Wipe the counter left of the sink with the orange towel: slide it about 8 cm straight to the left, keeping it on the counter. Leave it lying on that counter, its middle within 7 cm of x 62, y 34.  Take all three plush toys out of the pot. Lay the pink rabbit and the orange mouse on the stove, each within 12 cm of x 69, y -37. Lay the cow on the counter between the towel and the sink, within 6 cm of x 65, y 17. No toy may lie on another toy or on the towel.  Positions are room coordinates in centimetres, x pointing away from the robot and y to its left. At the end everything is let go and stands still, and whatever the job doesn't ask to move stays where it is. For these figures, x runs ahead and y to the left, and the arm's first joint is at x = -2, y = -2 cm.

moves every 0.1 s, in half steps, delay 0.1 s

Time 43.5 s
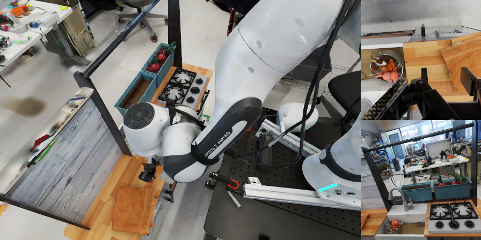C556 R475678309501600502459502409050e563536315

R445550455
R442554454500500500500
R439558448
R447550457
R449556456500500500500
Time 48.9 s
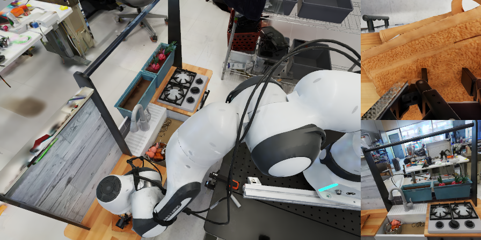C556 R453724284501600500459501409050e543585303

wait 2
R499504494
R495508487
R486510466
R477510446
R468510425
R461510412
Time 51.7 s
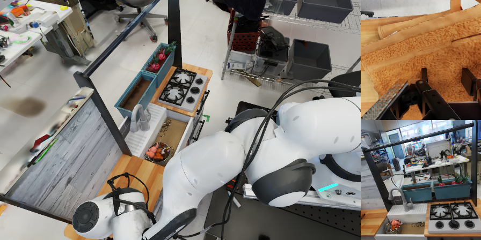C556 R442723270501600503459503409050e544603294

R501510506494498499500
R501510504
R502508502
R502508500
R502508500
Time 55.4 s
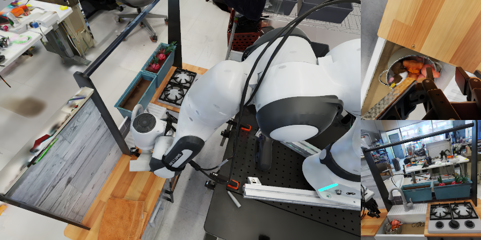C556 R462714341489599512401489493037e546567313

R525490554497544507500
R519490539497536507500
R516500542497534507500
R513510540497532507500
R511516540497530507500
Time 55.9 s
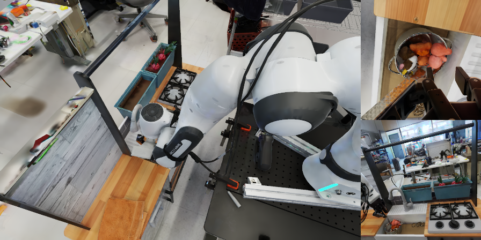C556 R467714355488598515402486517037e546567316

R509518537497526507500
R500510518497518507500
R494510510497514507500
R491508504497514507500
R488510503497512507500
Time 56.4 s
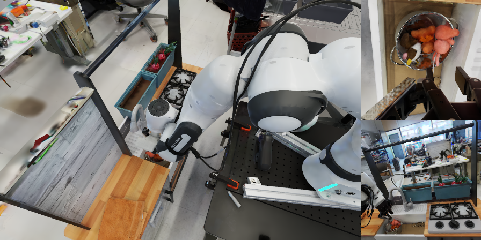C556 R470718363488598517405484527037e545570319

R488510501497512505500
R488510501497510505500
R486508501497510505500
R486506501497510505500
R486506501497510505500
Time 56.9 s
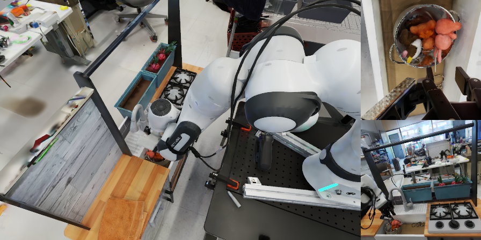C556 R471720366488598517407483532037e545572320

R485504495497508505500
R486500491497506505500
R485498487497506505500
R484496485497504505500
R484494483497504503500
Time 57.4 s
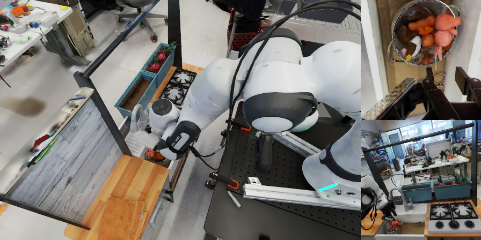C556 R472721367487598517407482533037e545573321

R484494483
R486496485
R491498488
R496498493
R501500496
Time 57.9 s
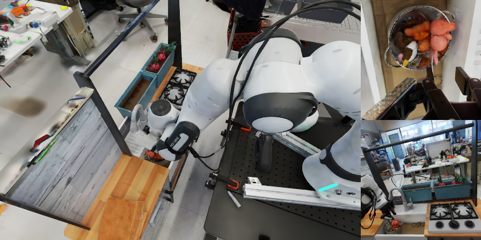C556 R469721365486598517408481535037e545573321

hold
hold
hold
hold
hold
hold
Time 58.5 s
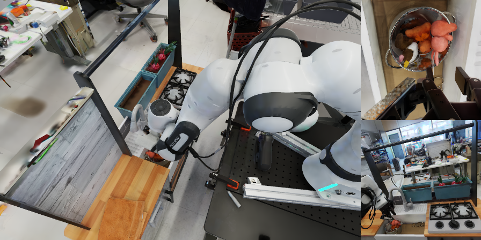C556 R470721365486598516408481536037e545574320

hold
R494520508508496498500
R489540515516494496500
R489540515516494496500
R489552517514496497500
R487552515512496499500
R488544517510496500500
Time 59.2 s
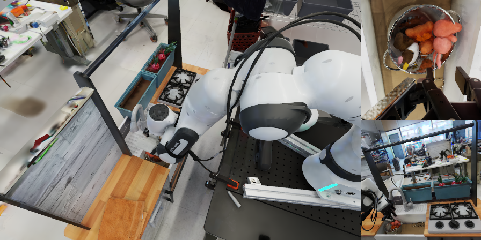C556 R469727366488597519407482533037e544579319

R488540519510498500500
R489534517508498500500
R491526512508498500500
R491522512506498501500
R491520512506498501500
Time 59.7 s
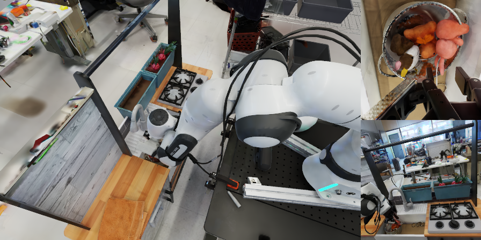C556 R468733367488597521407482532037e543586319

R493520514506498501500
R495522513
R497524513
R497522513
R494516512
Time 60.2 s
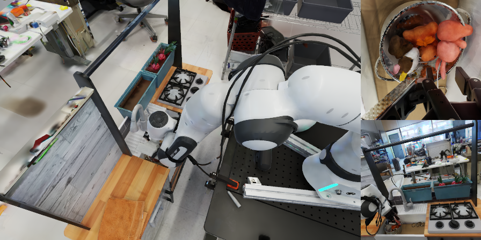C556 R468736368488597521407482532037e543589319

R494510512
R494506512504500501463
R496504511504500501463
R496502511504500501467
R497504507504500499477
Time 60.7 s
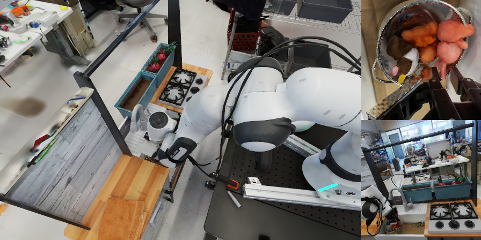C556 R468737368488597521407481532018e543591319

R499502504504500499486
R498502500502498500495
hold
hold
hold
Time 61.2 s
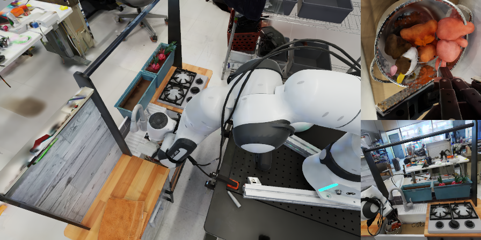C556 R467738369488597523407481531001e543590319

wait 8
R509476494
R517454486
R522420487
R526392488
R528364496
R530348503
R533384499
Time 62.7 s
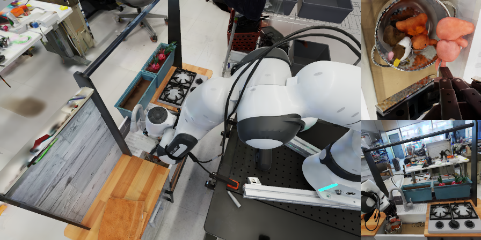C556 R467725370486596524407479531001e543582317

R535426490
R535464484497498495499
R531488483497498495499
R527496484
R522494487
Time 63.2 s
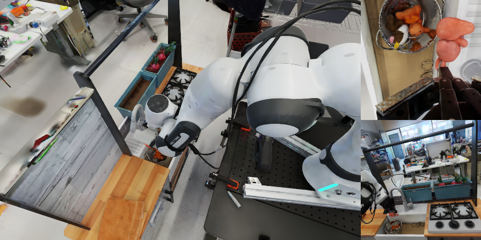C556 R469714371487596524408479532001e545570317

R514490491
R507488494
R501488496
R499494496
hold
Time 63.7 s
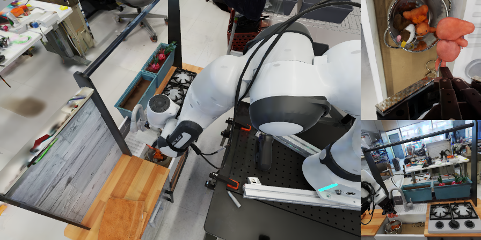C556 R471712370488597523407481531001e546568316

R500504498
R500506498
R498506498
R496504499
R496504501
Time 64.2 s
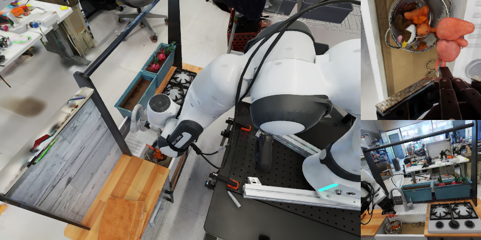C556 R471713370488597523407481531001e546567316

R497504503
R497504503
R497504503
R497504503
R497504503
R497504503
R497504503
R497504503
R497504503
R496502501
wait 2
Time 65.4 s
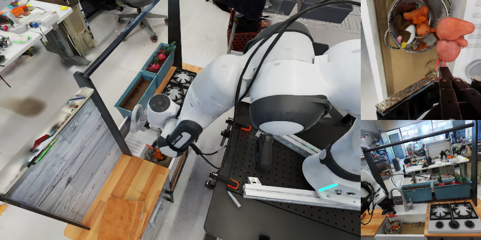C556 R471713370488597523407481532001e546568317

hold
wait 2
R514488525
R526474549
R530468559
R535460570
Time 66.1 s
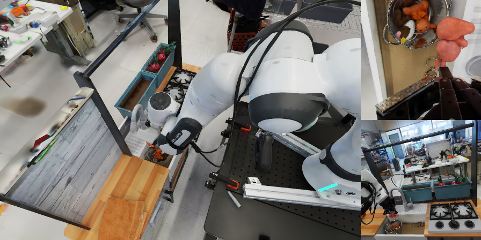C556 R472712375488597523407481532001e546568319

R537454572
R541452571
R533460544
R535464543
R535468547
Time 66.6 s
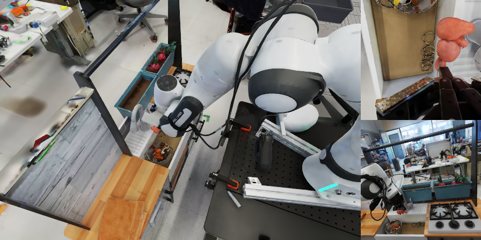C556 R477707390488596523407480532001e549565328

R541468560500496500499
R535472545
R536474551
R535476555
R538476565
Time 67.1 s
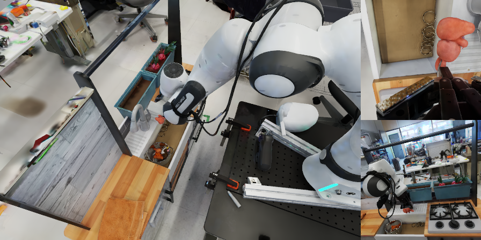C556 R482705402487596523407480532001e552563335

R528478549
R525478554
R526478558
R528478569
R524482552
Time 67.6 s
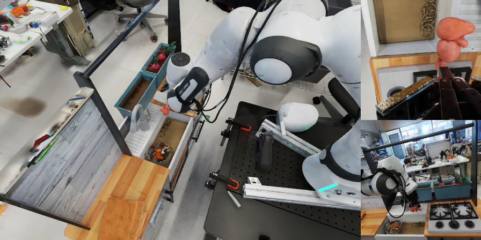C556 R488703415487596524407480531001e555563343

R525482556
R524482560
R528482569
R520486553
R524488558
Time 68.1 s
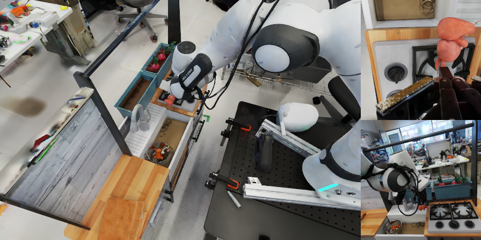C556 R492700427487596523407480532001e559563349

R523492563
R525492574
R519496557
R521498563
R522500567502496498499
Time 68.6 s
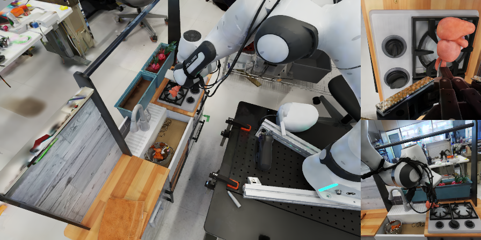C556 R498698441487596523407480532001e563564357

R524498577
R518500560
R517500564
R518502570
R518500580
